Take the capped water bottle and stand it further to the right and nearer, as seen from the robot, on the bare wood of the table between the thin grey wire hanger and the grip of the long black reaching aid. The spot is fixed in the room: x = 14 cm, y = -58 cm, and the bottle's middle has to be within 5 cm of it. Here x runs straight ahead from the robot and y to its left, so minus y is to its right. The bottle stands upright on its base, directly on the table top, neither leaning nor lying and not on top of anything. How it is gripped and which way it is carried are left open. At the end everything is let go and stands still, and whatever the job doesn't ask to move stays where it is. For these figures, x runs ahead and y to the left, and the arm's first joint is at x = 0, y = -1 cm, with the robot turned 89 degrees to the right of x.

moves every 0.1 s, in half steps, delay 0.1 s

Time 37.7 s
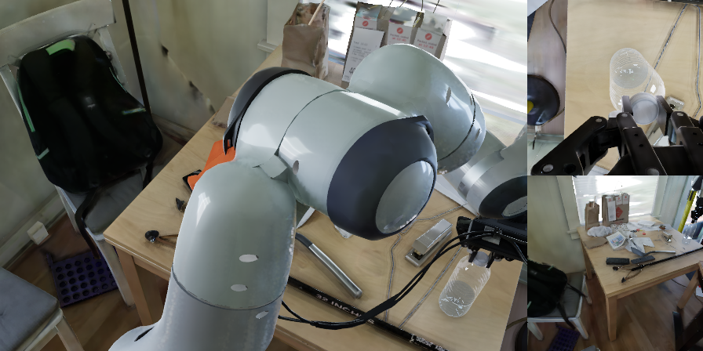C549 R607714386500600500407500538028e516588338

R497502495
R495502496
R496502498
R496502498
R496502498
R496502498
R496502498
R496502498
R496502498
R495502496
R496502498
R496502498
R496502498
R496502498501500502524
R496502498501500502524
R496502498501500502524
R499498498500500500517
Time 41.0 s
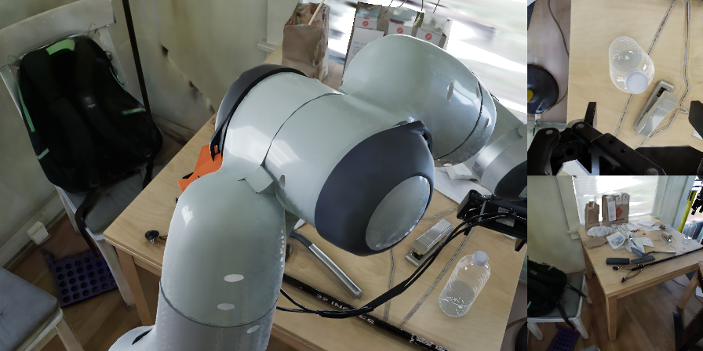C549 R607701388500600504407499537087e513584332

R492468484489504502500
R494490483488504500500
R497500483488504500500
R497504483488502500500
R497504483488502500500
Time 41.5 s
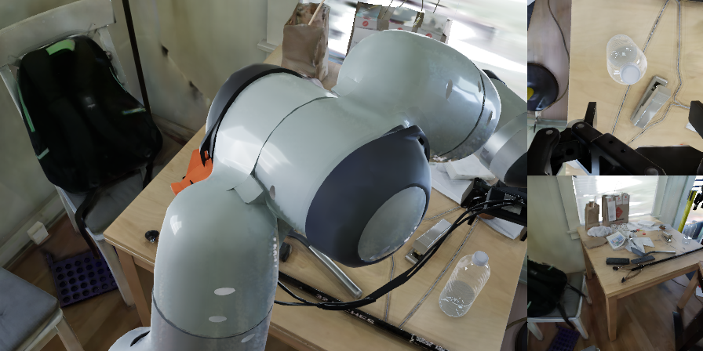C549 R607693388500600505407498537087e511581328

R497502483488502500500
R499502487491502501500
R500502493494502501500
R502502496
R504502500
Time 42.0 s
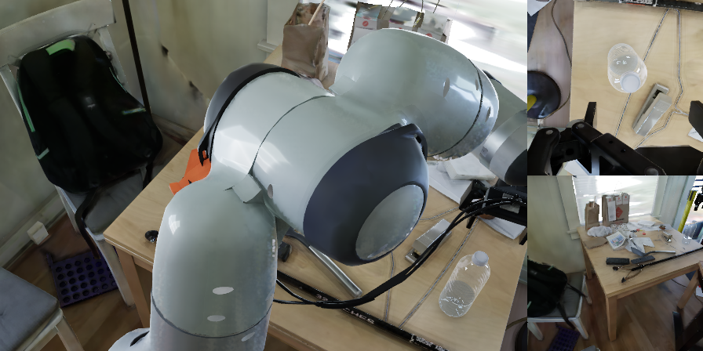C549 R606693386499600500407499538087e511581328

R505502501
R504502502
R504502502
hold
hold
